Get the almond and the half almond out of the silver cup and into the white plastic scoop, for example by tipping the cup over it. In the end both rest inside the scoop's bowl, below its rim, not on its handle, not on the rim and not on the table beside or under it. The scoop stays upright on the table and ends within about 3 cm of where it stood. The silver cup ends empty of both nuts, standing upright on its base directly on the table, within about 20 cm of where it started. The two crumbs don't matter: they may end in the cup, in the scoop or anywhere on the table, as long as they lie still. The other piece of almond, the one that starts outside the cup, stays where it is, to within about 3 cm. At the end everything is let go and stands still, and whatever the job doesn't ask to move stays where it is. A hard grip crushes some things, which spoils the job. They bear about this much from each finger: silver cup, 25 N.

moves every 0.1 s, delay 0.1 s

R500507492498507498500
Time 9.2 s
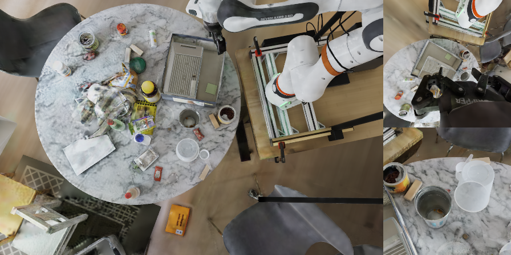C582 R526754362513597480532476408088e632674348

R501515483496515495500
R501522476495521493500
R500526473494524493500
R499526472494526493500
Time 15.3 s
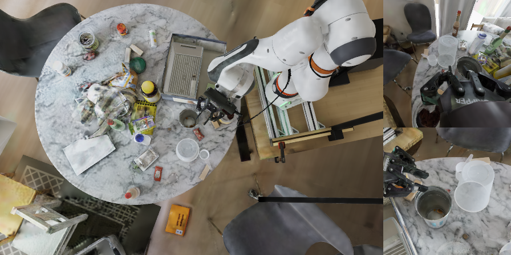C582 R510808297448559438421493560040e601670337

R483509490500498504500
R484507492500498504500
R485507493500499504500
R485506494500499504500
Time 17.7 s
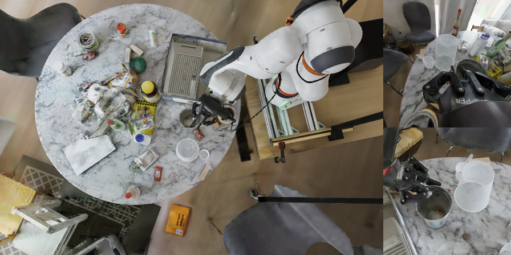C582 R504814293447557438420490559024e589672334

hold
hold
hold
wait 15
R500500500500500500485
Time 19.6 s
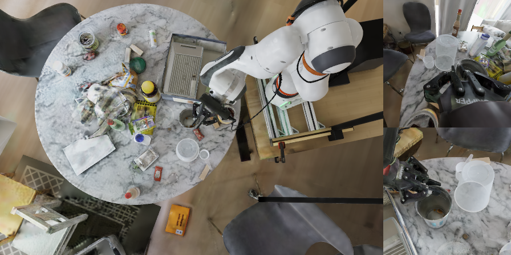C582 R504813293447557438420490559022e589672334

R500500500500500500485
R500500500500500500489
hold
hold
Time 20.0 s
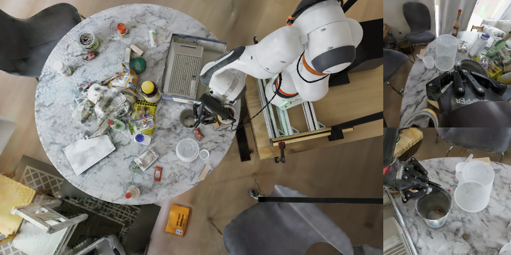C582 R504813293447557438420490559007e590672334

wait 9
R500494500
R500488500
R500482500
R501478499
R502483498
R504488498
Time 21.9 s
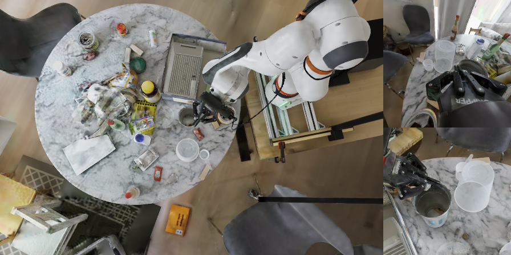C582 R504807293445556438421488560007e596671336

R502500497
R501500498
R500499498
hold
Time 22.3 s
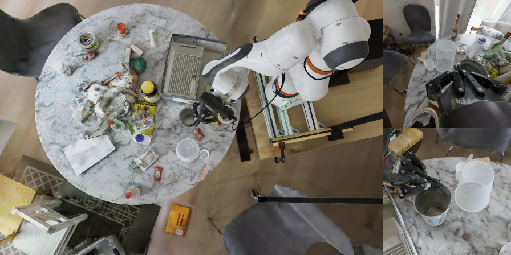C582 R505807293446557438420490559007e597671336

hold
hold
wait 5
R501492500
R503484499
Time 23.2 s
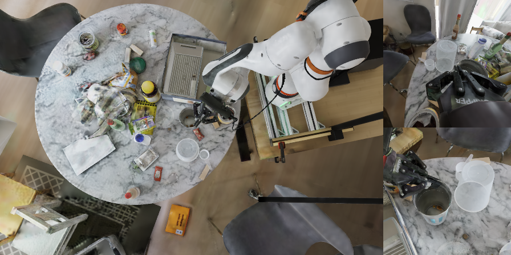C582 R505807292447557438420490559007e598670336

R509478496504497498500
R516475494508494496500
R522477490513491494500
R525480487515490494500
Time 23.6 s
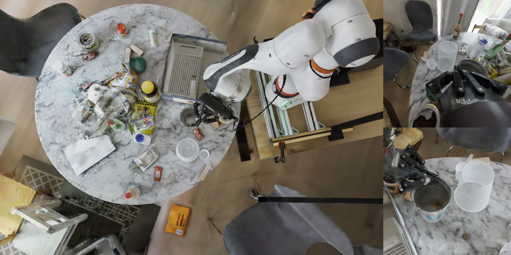C582 R507803292451563439417490556007e603670337

R528485484517491493500
R531491483519492493500
R534498481520494492500
R536503480521495492500
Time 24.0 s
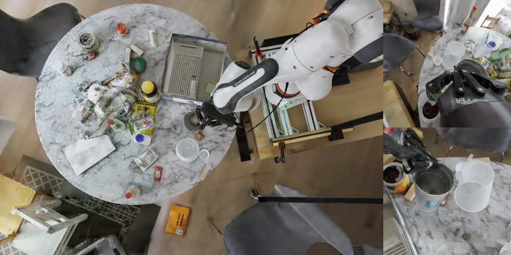C582 R512797287461577448412486545007e613670339

R537509479521497491500
R537513479522499491500
R537517481523502490500e534506465
R535521484525505490500e534509456
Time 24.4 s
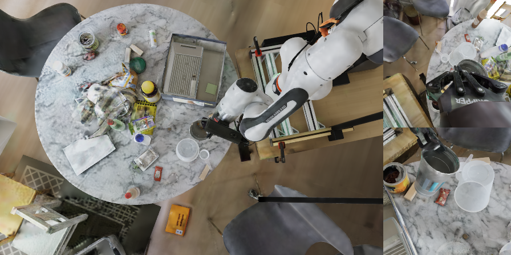C582 R520796278469587463409483538007e619670336

R534525486525508488500e529510451
R530527488525510487500
R523525489524511487500
R516523488522512486500
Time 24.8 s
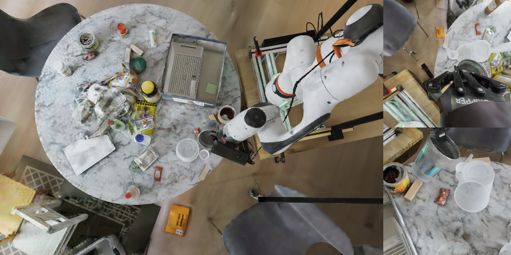C582 R529801270474596486410481539007e627673324

R511522488521514486500
R508522486520515485500
R505523485518515484500e456507458
R503522483515516483500e455511456
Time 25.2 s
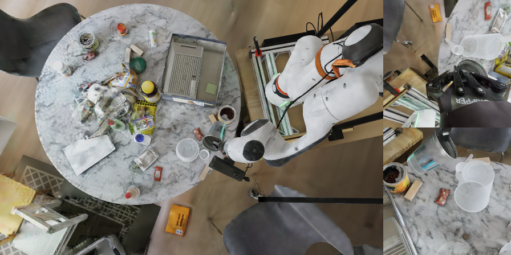C582 R532807266481598511414478546007e624675312

R502515488510512485500
R500511490509511486500
R500508491509511487500e487520460
R500508492509511488500e496526455
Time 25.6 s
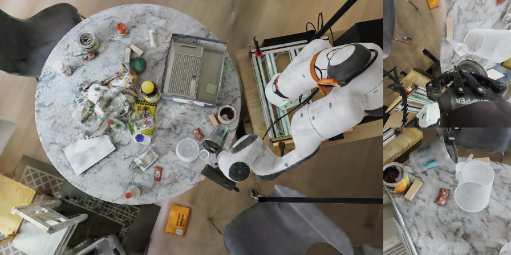C582 R531812263493597524418481554007e616679301

R499507493508510489500
R498508494507508490500
R498508494506507490500e506535454
R498508493505507489500e505537455
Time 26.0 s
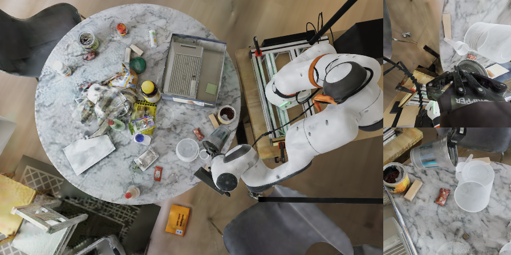C582 R530814262502595532423481561007e614685291

R497506492504506490500
R498505492502503492500
R501504492500501493500e500520479
R504502492498499492500e499512487
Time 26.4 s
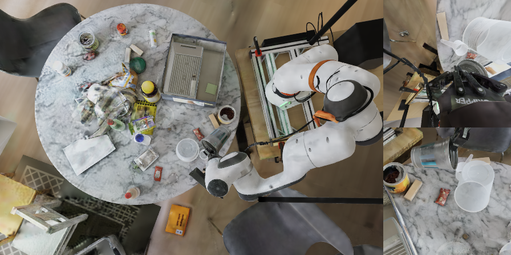C582 R528816262507592538427479565007e616692282

R506501492497499492500
R506499492497499492500
R504499494497499493500
R502499496497499495500
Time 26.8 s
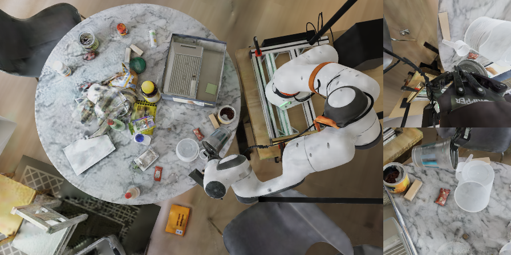C582 R529816261510592538426482565007e617695279

R501500498498499497500
R502501499
R503501500
R503501500
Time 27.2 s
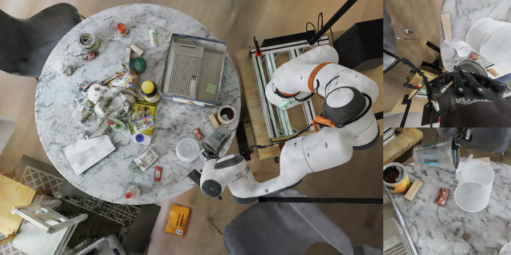C582 R529816260513592536425486565007e615695279

R502500500
hold
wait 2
R500504498505504496500
R499509496510509491500
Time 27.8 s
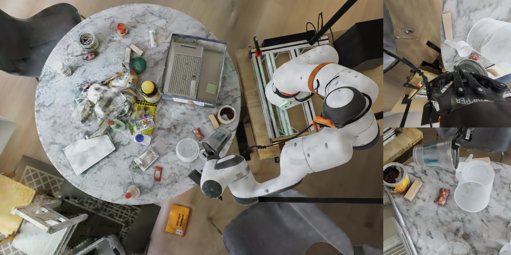C582 R529816260514592536425486565007e615696278

R495512493513512487500e471550460
R488514493516514486500e464564454
R484513493515512488500
R484513494515509489500
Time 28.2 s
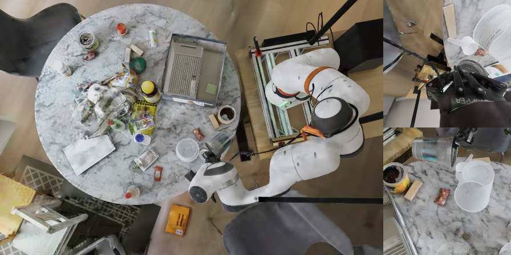C582 R531818259532586541431491572007e608703272

R487510494513507491500e472558471
R489505493511507492500e475554477
R489502492510506492500
R488500494509505493500
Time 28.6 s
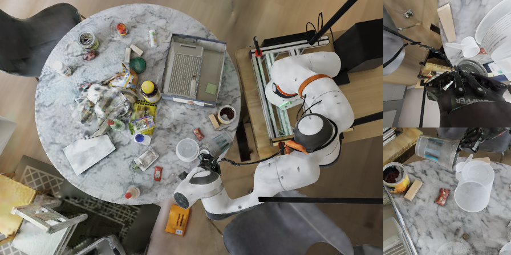C582 R530820258545576546436491576007e599717265

R487500495509505493500e472545489
R488500495508506492500e470544492
R488500496508506492500
R487500498509504492500
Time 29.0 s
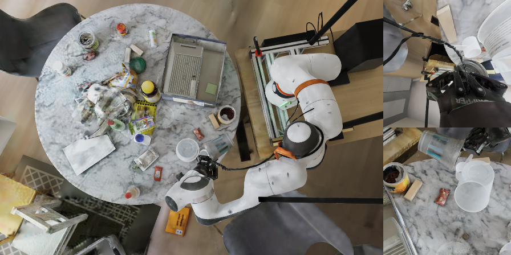C582 R529820256555568548439493579007e592727262

R487500498509502491500
R488500497509501491500e463545503
R490500497507501494500e472537503
R491501498506500497500
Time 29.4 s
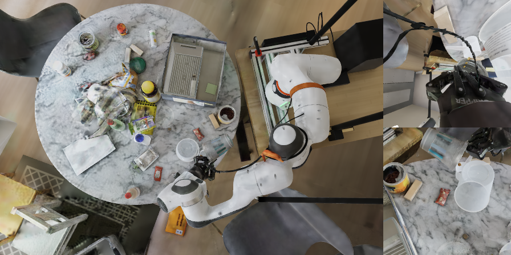C582 R527820255563559550441495581007e583736262

R492501500505499500500
R493499500503499501500
R493496500
R493495500
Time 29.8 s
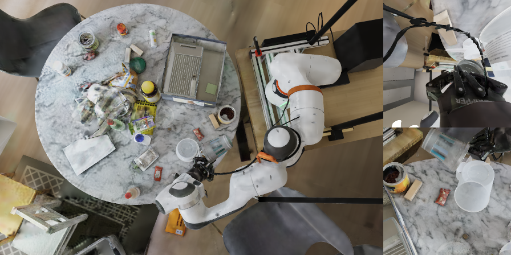C582 R527821255564556553440493580007e580741262

R494496501
R496498501
R498501501
hold
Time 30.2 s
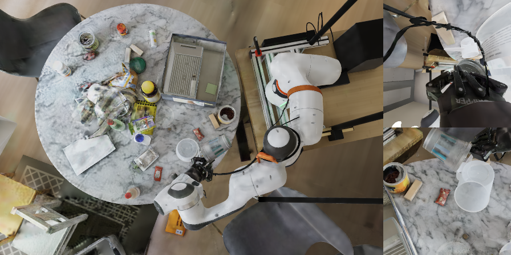C582 R525820255564556553441492580007e579742262

hold
hold
hold
hold
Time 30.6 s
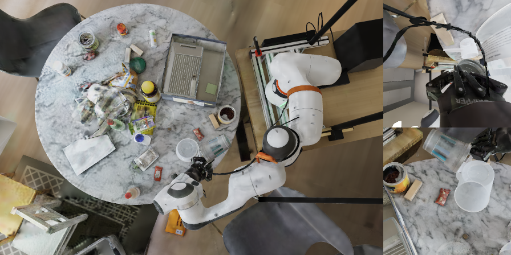C582 R525821255564556553441492580007e580742262

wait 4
R506496501498494504500
R511494503495489509500
R514492506492483513500
R518490510489480514500e593478485
R520487516488479514500e598477491
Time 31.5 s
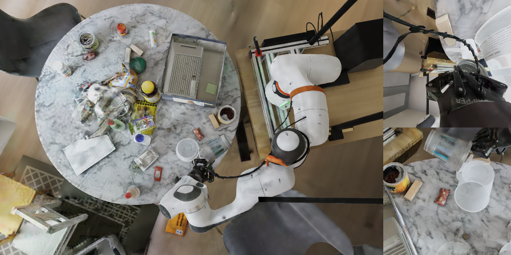C582 R526820254554563556435490575007e589740260

R518488522487479513500
R514491526485480513500
R511493529484481512500
R508493530482482511500
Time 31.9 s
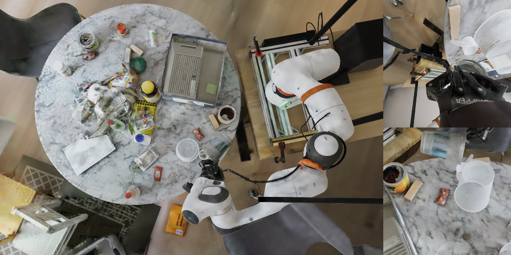C582 R530815255532575558423486562007e614736258

R507492531482482511500
R506492531481483510500
R505492531480483510500
R503492532480484510500
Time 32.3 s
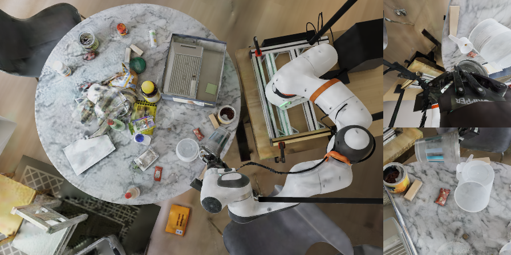C582 R530812259513587548415484551007e633731263

R502492534480484510500
R500493535479485509500
R498493535479485509500
R496494536479486509500
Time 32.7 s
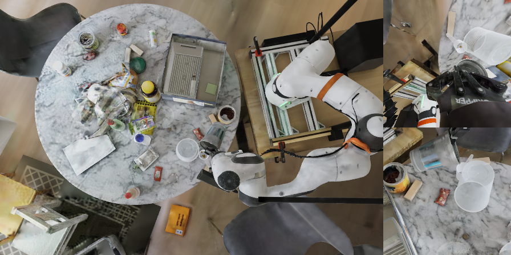C582 R529808265497596529411484542007e647726270

R495494536478487509500
R494495537478489509500
R493495537478490508500
R492497537478492508500
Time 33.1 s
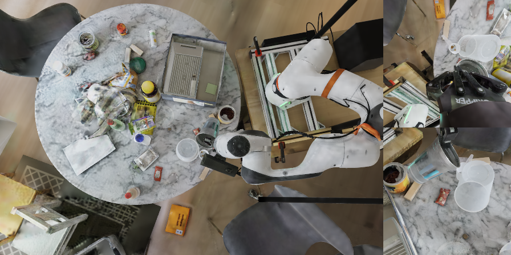C582 R525804271485599506408484537007e653721276

R491498535478493508500
R490500534477495508500
R489502533478496508500
R489505532478498508500
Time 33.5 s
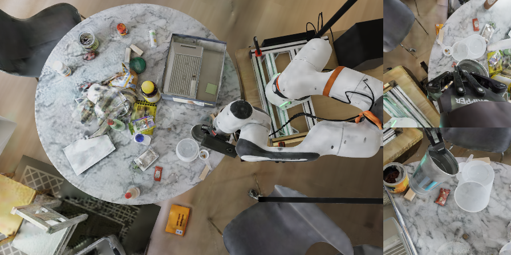C582 R520801278476595480408484537007e652713280

R487507532478500508500
R486509531479502508500
R485511530480503508500
R486514527480505508500e448457511
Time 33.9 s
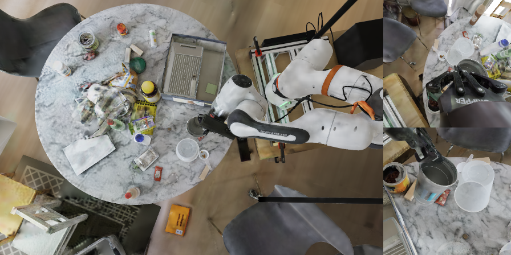C582 R514800284466584458410485542007e644705281

R488515523480506508500e444457514
R490518519480507507500
R493521516480508507500
R495527514485507506500
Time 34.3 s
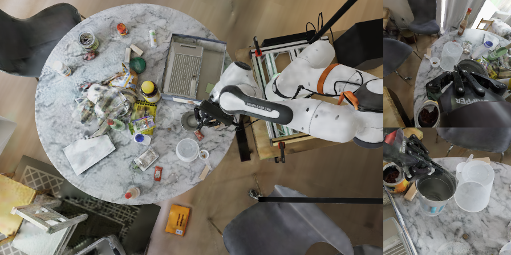C582 R507800288454568443416487552007e631696283

R499530512490505504500
R502530510494503502500e448476518
R505525507497501501500e459480518
R506522504
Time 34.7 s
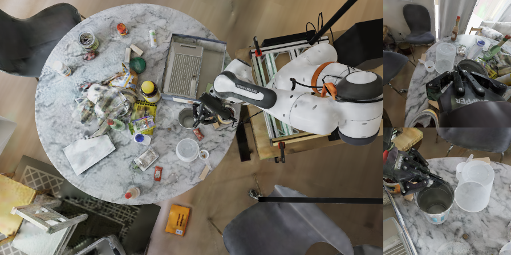C582 R504805292446557439421489560007e617689285

R506521502
R507522501
R507522501502498498500
R508522502503498498500e477493509
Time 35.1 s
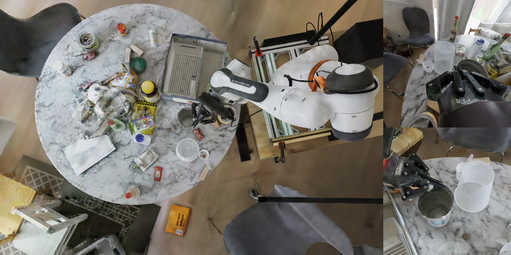C582 R502808292445555438421490561007e610686289

R509520502503498499500e481493510
R509517502503498499500
R510515502503498499500
R511514502503498498500
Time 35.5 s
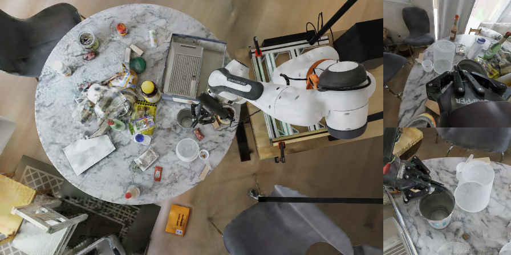C582 R502809292445555437421490561007e606685290

R511514503503498498500
R512514503504498498500
R511513503504499498500
R509510503503499498500
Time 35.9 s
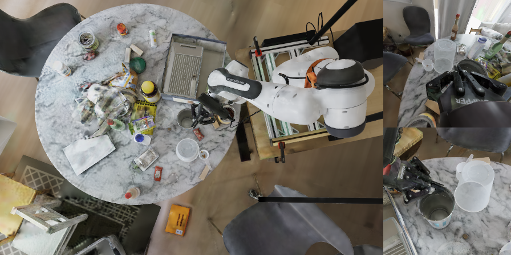C582 R502811292445555437421490560007e604685291

R507506503
R504503502
R502501502
hold
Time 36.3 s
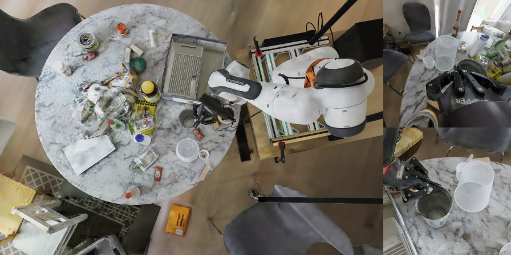C582 R504813292446557438420489559007e604684291

hold
hold
R500500500500500500520
R500499500500500500520
R500499500500500500516
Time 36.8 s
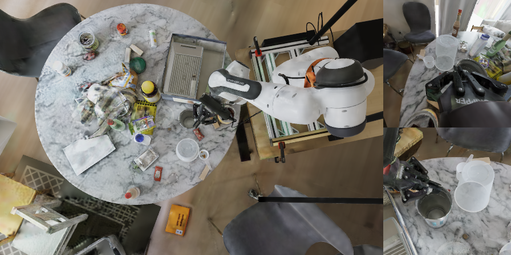C582 R504813292447557438420489559015e604684291

R500499500500500500507
hold
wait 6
R503483503
R505466506
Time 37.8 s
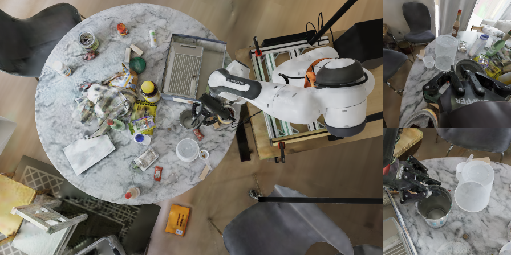C582 R504813293446557438420489559027e605684292

R509452510500500500540
R512446511500501499540e575508500
R516445514501501499540e581517496
R517443516501501500540
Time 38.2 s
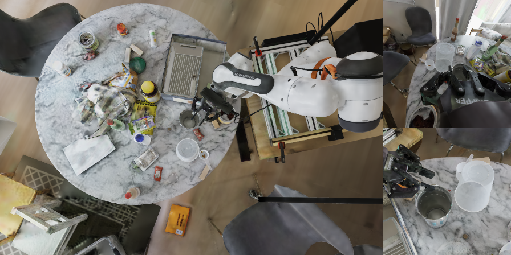C582 R506800296447557437419490558045e617683295

R514459512501501500539
R511474507500501500530
R509488502500501500521
R507495500499501499511
